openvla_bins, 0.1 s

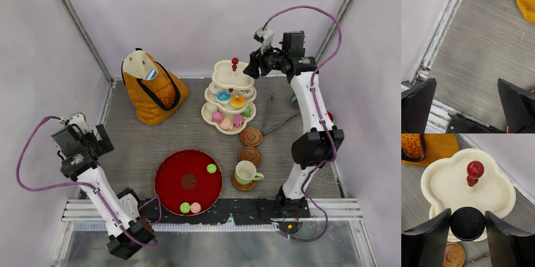R 193 -261 858, -65 -31 69, 67 -65 34, 45. L -392 51 817, -30 -27 92, 91 -38 18, 86. Camera 963, -4 -50 -86

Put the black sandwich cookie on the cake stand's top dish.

132 117 136 132 128 131 113 128 128 128 128 128 128 254
